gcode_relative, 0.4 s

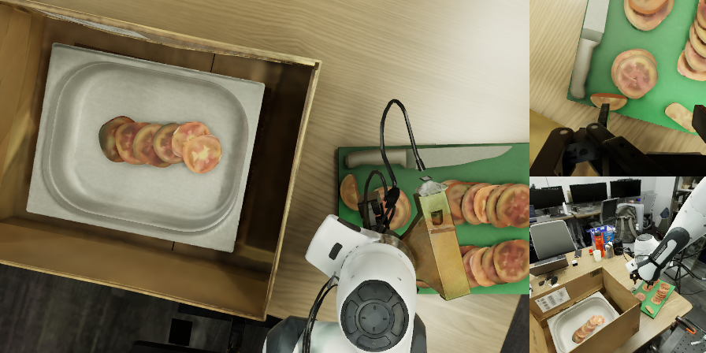R 474 -55 167, 8 -11 -99, -91 -42 -2, 74. Camera 670 83 1256, -13 4 -99, 15 -99 -6

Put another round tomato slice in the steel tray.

G91 G1 X-1.0 Y-4.9 Z-57.1 A0.1 B0.1 C0.3 S74.1
